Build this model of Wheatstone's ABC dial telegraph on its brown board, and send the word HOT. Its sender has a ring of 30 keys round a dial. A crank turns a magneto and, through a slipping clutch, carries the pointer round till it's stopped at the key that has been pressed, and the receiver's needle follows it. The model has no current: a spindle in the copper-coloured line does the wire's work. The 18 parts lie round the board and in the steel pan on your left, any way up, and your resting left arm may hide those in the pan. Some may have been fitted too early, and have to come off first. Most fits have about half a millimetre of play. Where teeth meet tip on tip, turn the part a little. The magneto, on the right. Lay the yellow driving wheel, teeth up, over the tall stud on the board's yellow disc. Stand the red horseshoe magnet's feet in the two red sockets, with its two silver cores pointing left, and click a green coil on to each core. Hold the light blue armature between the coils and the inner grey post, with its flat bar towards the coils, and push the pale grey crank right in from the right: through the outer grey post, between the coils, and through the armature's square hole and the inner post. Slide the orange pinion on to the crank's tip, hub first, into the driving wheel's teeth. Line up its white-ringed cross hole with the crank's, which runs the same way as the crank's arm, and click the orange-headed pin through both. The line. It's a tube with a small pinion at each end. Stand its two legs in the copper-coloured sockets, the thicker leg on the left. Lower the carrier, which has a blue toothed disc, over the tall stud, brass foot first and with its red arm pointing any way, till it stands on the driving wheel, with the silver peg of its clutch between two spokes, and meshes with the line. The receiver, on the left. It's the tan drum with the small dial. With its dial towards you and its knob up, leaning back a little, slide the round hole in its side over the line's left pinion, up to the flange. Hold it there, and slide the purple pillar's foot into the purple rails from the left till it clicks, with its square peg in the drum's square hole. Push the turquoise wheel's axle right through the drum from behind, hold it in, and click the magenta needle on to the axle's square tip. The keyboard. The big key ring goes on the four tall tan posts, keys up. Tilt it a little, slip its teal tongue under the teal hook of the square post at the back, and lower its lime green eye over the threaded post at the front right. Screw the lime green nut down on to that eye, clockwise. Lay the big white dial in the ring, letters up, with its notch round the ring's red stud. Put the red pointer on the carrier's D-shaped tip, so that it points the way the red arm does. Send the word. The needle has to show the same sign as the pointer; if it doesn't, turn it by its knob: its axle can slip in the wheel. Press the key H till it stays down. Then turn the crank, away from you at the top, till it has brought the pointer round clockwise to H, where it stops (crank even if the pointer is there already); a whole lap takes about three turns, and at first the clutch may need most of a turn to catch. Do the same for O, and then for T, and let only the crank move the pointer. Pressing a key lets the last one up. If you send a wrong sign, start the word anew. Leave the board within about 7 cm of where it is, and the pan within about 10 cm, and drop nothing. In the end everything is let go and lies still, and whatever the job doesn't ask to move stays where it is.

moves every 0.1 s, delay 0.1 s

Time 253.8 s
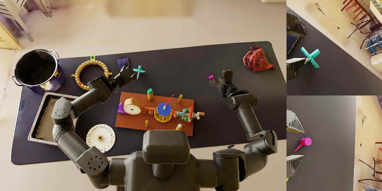C567 R609826419488570570599500516051e623754292 L472810427530561574567542439049e403737317

R498498502 L518508513496475486500
R498498502 L520512512496475487500
R498498502 L521513513497475488500
R499498502 L516511509498481492500e532527502
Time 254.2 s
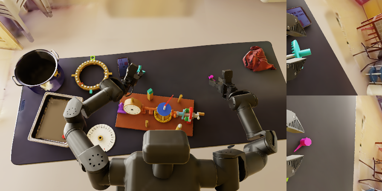C567 R609826420488570571599500516051e623754292 L479814433513560579592523467049e414746321

R499499501 L512509505498487495500e525520500
L503506503499493497500
L501502501
L497501501
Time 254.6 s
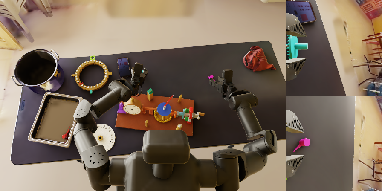C567 R609826420488570571599501516051e623755293 L484816435505560580597516482049e423753322

hold
hold
R497506507499500499500 L499507509500500499500
R494512514 L499513518499500497500
R493515517499500499500 L499516520
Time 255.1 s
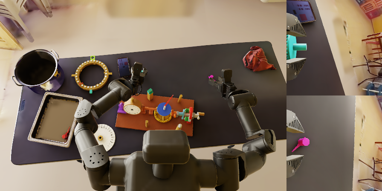C567 R608827422489570570599500516051e621755294 L484818437506560579597514481049e425753322

R496515516 L498514521500499499500
R497512514 L500512517
R498512512 L499510514
R500506507499501500480 L499505509500499500480
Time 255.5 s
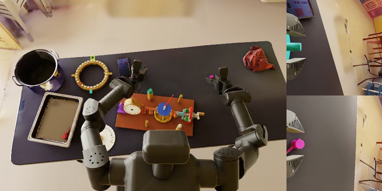C567 R606833428489570570599499516051e615757301 L484824445507561579598512482049e433754325

R500502502499501500480 L499501503500499500480
R501500501500500500485 L500499501500500500484
R501501499500500500494 L501498501500500500494
hold
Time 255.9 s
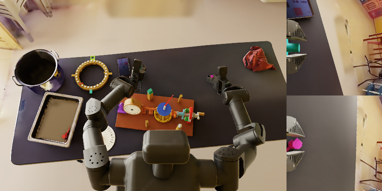C567 R606834429489571570599500515033e613757303 L484825446507561579598512482031e436754326

hold
hold
hold
R501501500500500500468 L500500500500500500470
R501500500500500500468 L500500500500500500470
